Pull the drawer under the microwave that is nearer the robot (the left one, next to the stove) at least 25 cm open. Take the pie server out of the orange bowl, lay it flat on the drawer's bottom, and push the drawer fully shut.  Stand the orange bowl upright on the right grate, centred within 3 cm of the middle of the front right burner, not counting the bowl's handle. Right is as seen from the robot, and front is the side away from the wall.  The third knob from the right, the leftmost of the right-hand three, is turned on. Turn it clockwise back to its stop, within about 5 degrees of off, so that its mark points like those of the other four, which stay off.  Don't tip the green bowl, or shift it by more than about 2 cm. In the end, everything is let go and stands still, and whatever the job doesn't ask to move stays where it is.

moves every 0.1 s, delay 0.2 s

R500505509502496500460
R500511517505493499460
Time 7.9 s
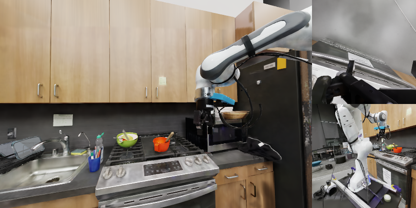C498 R556536363492598484420484443088e631457275

R501523538510485498460
R502535554515479497469
R502543565517474497479
R502547570518472496489
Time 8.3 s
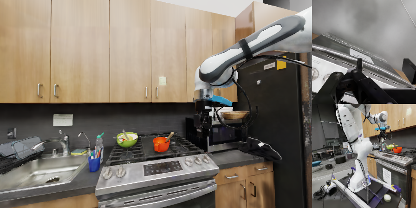C498 R555538369493599490424488436061e629457277

R503548571519470496500
R502547571519470496500
R502546569519470496500
R502545568518471496500
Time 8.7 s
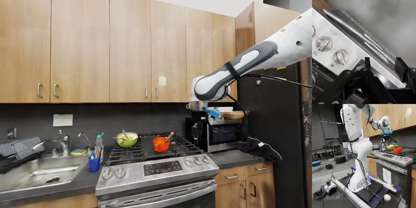C498 R555552389496600507444504417044e623456286

R502547558515476496500
R501549549512482497500
R501546534507488498500
R500542524504493498500
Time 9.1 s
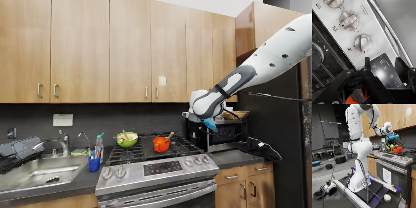C498 R555565407495597523467520408044e615457297

R500530515503496499500
R500519512502497500500
R500508509
R501501507
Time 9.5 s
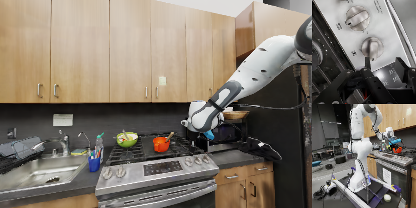C498 R555578413495596526474524407044e609460306

R501497506
R501496505
R501497505
R501498504
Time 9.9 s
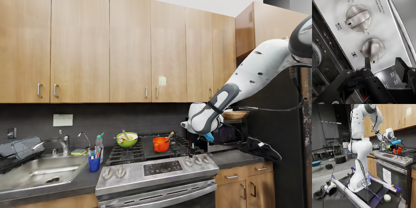C498 R555580414495596526475524406044e608460308

R500499502
hold
hold
hold
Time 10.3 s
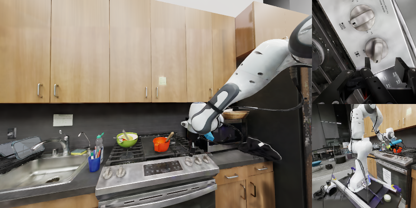C498 R555579416495596527475525406044e608460308

R499508502500502500500
R498516504500504500500
R498526507500505501500
R497533509499507501500
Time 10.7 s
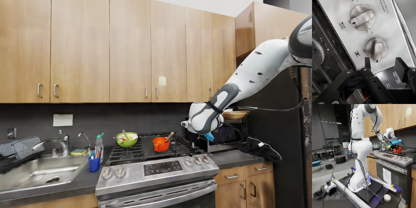C498 R555580416494596527475525406044e607460308

R497533510499507501500
R497529510499507501500
R497521509500505501500
R497515507500504501500
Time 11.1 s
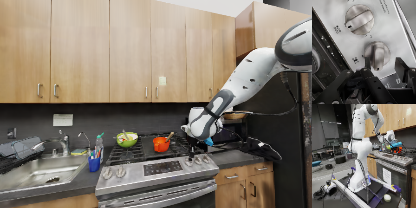C498 R555588417494596527472524407044e604463313

R498508504500503501500
R498504502500503501500
R498501501
hold
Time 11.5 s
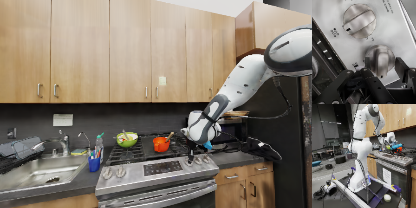C498 R555593419494596527470524408044e601465316

R498500500500502500460
R498501499500502500460
R498501499500502500460
R499501499500502500469
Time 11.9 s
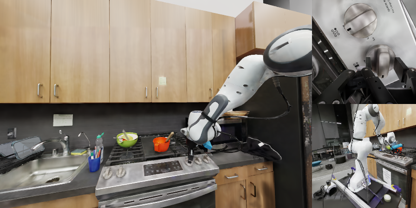C498 R555592420494596527470524408031e601465317

R499501499500501500479
R499501500500500500483
R499501500500500499483
R499501500500500499483
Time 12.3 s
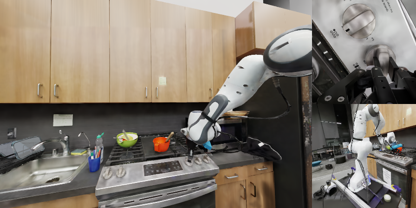C498 R555593419494596527468524408018e601465317

hold
hold
hold
hold
hold
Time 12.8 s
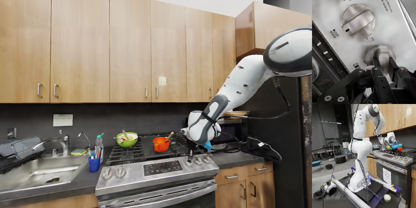C498 R555593419494596527467524408018e601465317

hold
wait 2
R499501500499510503490
R499501500499522506490
R499501500498530509490
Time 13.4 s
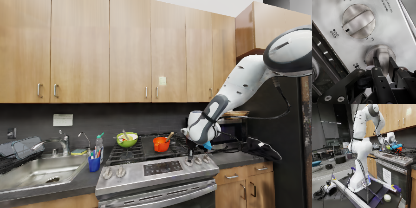C498 R555593419495596527466524409018e601465317

R499501500498535510490
R499501500498536510490
R499501500498538511490
R499501500498538511490
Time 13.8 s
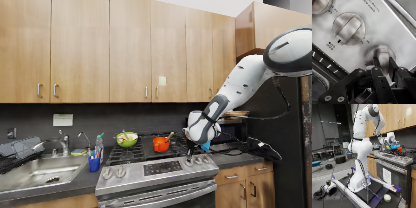C498 R555593420495596527440519422018e601465317

R499501500497538512490
R499501500498533510490
R499501500498528509490
R498501500498523508490
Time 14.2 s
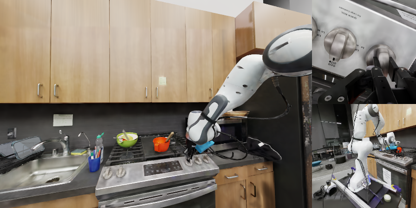C498 R555592420495596527412509453018e600465316

R498501500499520507490
R498501500499517506490
R498501500499517506490
R500500500500500500490
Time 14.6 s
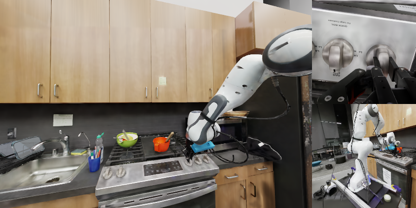C498 R555592420495596527405503471018e599465316

R500500500500500500490
hold
hold
R500500500500500500514
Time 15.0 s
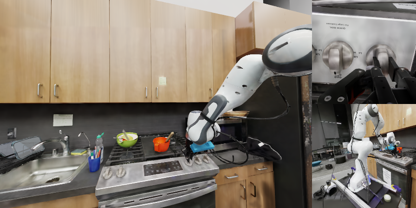C498 R555592420495596527404503473019e599465316

R500500500500500500510
R500500500500500500510
hold
hold
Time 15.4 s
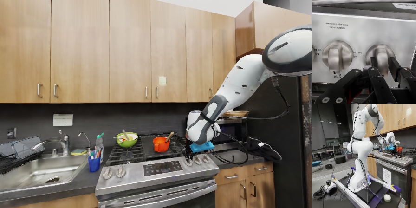C498 R555593420495596527404503473027e599465316

R502499500
hold
hold
hold
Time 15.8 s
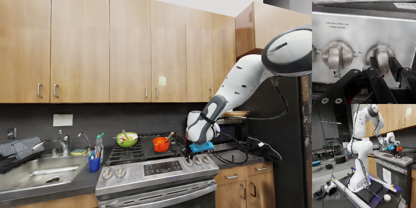C498 R555593420495596527404503473028e599465316

hold
hold
R501492497
R501484494
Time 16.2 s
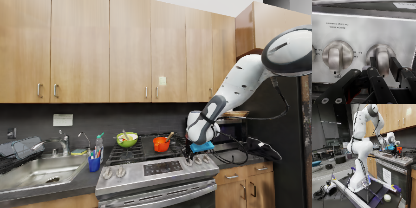C498 R555593420495596527404503474028e599465316

R504468490
R508453484499501501500
R525457483498508504500
R541466484497516507500
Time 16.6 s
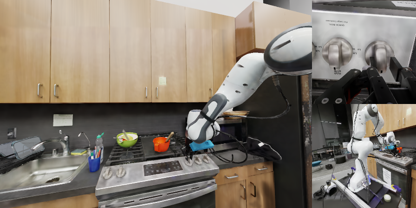C498 R554589420494596528404502474028e600464314

R558484485495523510500
R567497486494528513500
R570505488493530515500
R569506490494532516500
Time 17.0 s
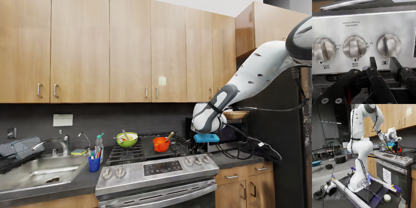C498 R567580419491596526401493493028e610460308

R567506492495532517500
R565505493496531517500
R564505494496530517500
R564504495496530516500
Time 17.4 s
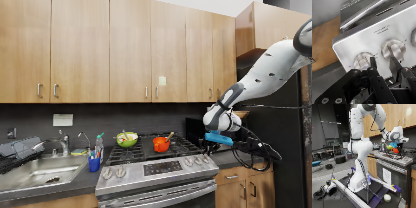C498 R586583419485596524405479524028e615459306

R564504495496530516500
R564504496496529516500
R563505495496529516500
R563506496495529517500
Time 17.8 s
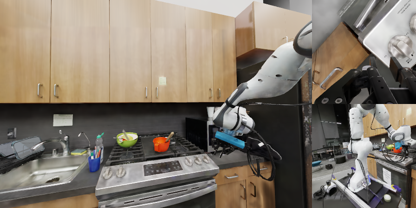C498 R606585419478594526423466555028e619459306

R562509498495528516500
R562511501495528516500
R558520508497523515500
R554528514499520514500
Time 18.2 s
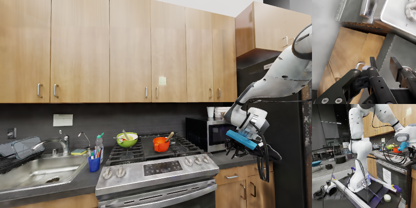C498 R628587417470590532456457579028e621459308

R547543521502513512500
R543556526504508510500
R536571532507502509500
R531582536509498507500
